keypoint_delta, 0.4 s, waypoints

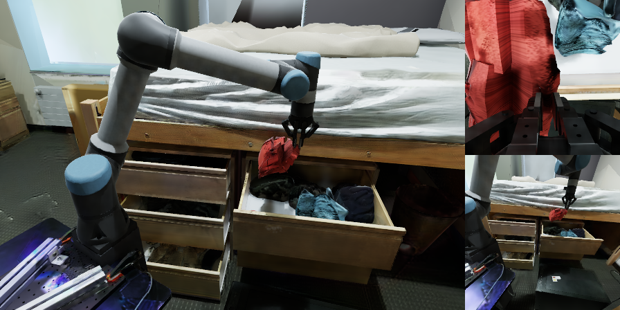R 233 433 897, -1 100 0, 98 1 -18, 10. Camera 1432, 0 48 88, 100 0 0

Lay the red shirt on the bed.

R436356468559498520537491517
